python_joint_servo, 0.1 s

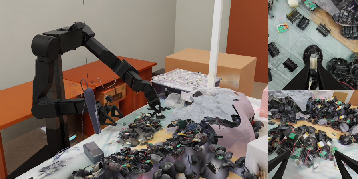R joints 5 6 -1 -106 -4 0 32, 440 -229 85, 94 -1 -35, 0 -100 3, 99. L joints 55 2 -66 53 60 66 -53, 592 32 48, 40 12 -91, 32 -95 2, 14. Camera 1032 -1606 804, -32 88 -34, 94 34 0
right.servo_j([0.082, 0.097, -0.010, -1.851, -0.070, -0.005, 0.554])
right.gripper.move(0.099)
left.servo_j([0.957, 0.031, -1.146, 0.917, 1.041, 1.157, -0.919])
left.gripper.move(0.014)

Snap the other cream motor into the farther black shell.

left.servo_j([0.952, 0.040, -1.142, 0.885, 1.045, 1.142, -0.912])
left.gripper.move(0.000)
